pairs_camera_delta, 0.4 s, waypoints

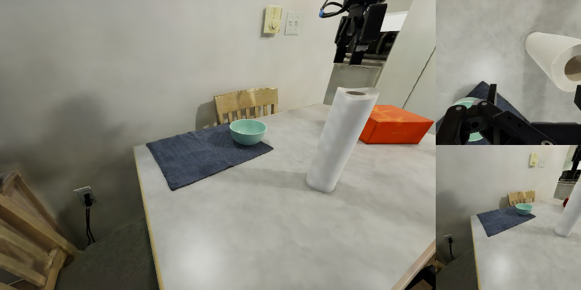R 315 -200 426, 3 88 47, -21 47 -86, 88. Camera 373, -2 -86 -51

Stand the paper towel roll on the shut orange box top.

position x=-13 y=+28 z=-68 rotation rx=+2.7 ry=+2.3 rz=+2.2 grip=-1
